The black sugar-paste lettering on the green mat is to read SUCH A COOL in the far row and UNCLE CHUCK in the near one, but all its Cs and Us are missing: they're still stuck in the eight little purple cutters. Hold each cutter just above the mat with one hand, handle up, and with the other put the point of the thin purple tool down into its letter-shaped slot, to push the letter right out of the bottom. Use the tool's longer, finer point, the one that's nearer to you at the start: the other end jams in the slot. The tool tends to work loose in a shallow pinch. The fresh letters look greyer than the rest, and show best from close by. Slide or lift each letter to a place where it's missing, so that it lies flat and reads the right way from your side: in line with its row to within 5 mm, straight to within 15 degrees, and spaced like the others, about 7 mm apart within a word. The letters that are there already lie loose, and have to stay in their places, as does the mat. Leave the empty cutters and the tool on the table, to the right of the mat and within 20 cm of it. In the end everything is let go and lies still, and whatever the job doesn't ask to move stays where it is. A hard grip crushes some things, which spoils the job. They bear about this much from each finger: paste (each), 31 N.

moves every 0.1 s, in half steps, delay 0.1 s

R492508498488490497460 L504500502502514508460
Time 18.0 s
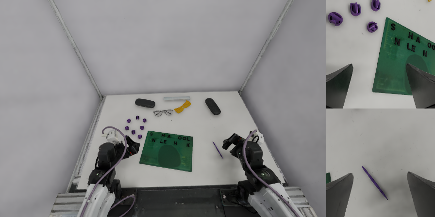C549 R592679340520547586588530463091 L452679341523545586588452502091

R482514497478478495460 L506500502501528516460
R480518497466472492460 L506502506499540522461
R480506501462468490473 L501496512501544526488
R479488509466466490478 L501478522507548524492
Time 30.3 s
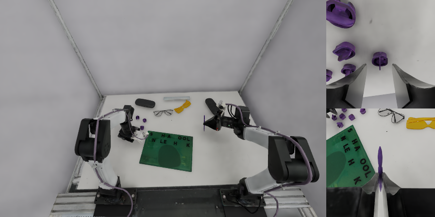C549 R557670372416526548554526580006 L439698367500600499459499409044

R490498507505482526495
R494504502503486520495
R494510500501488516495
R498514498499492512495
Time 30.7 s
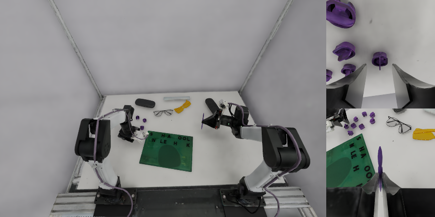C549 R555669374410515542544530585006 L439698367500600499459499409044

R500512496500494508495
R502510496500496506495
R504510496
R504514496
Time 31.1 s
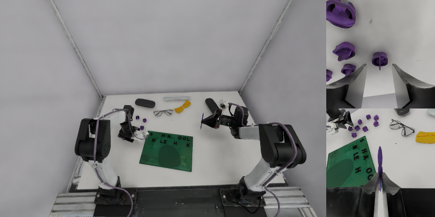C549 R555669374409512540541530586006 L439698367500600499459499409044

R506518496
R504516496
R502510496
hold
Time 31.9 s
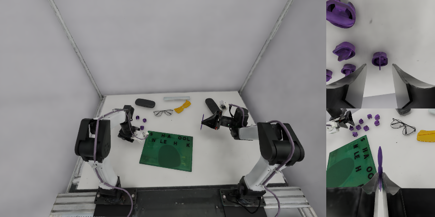C549 R555671374408511539540531586006 L439698367500600499459499409044

L500498500500500500460
L500498500500500500460
L500498500500500500469
hold
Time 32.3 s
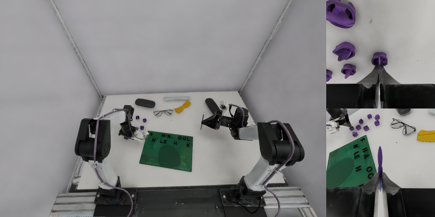C549 R555671374408511539540531586006 L439698367500600499459499409001

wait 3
L500482500
L500464500
L500466502500454500500
L502470504502410500500
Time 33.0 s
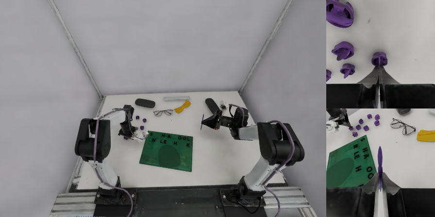C549 R555671374408511539540531586006 L439696366500600497460498408001

L500480502502370502500
L502494496500348500500
L503506488496338500500
L501508486494332500500
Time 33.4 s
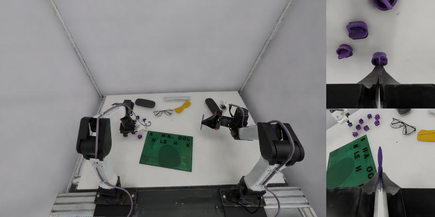C549 R555671374408511539540532586006 L438692368501600500512500401001

L503504490496330500500
L504502494498328500500
L506508498498374500500
L506514504498418500500
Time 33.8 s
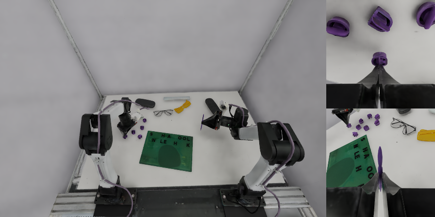C549 R555671374408511539540532586006 L436693367501600499577499437001

L505518510500458500500
L503520514500478500500
L501518518502488500500
L499518522504492500500
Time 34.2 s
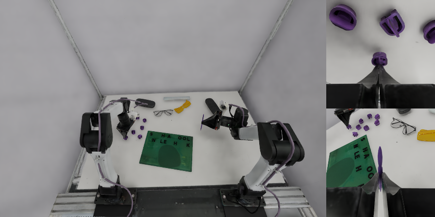C549 R555671374408511539540532586006 L437695366501600497590498457001

L499514522504494500500
L499510520506496500500
L501506520506496500500
L501504518506498500500
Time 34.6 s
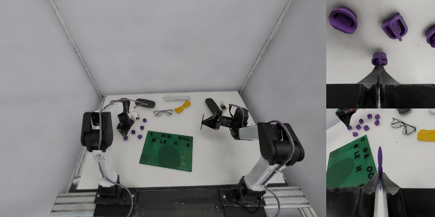C549 R555671374408511539540532586006 L436696366501600496591498458001

L501504518506498500500
L501504518506498500500
L501504518506498500500
L501504514
L500504508
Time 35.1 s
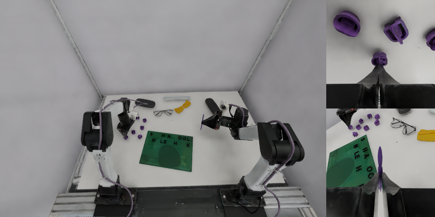C549 R555671374408511539540532586006 L436696368501600498591498459001

hold
hold
hold
hold
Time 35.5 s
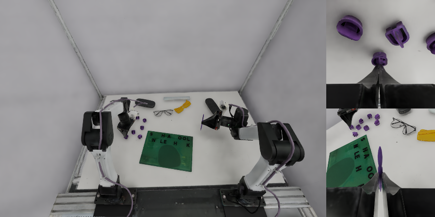C549 R555671374408511539540532586006 L436697369501600499591499459001

hold
L500500498500500500532
L500500498500500500532
L500500498498500500527
hold
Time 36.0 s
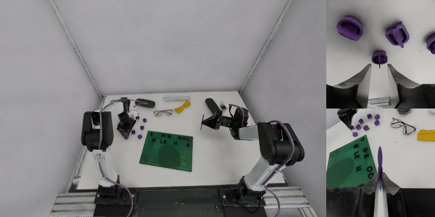C549 R555671374408511539540532586006 L436697369501600499591499459030

hold
hold
hold
L498482492496500500516
L499464486494500500516
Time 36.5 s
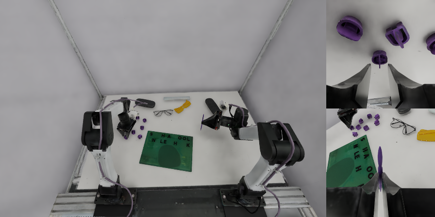C549 R555671374408511539540532586006 L436697369501600499591499459032

L502450502502500498512
L505442516510502497500
L507446522524502491500
L507452520535502488500
